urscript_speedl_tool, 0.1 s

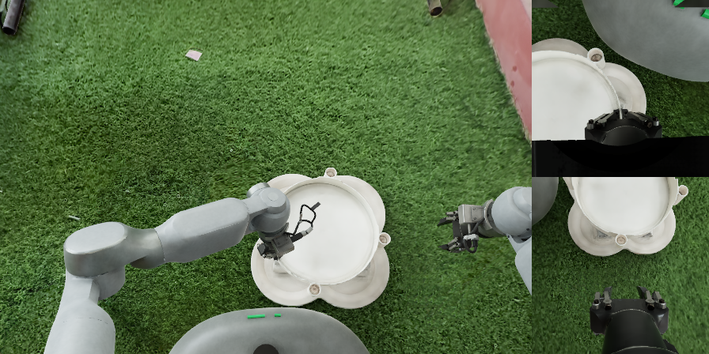R 459 1013 246, -11 99 8, 8 -7 99, 56. L 27 1101 203, 9 98 -18, -89 0 -45, 4. Camera 1211, -1 92 38, 100 1 0

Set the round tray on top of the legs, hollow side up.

speedl(in_tool([0.000, 0.000, 0.000, 0.00, 0.00, 0.00]), a=5) # right
rq_move(107) # right
speedl(in_tool([0.000, 0.000, 0.000, -0.01, -0.02, 0.01]), a=5) # left
rq_move(255) # left
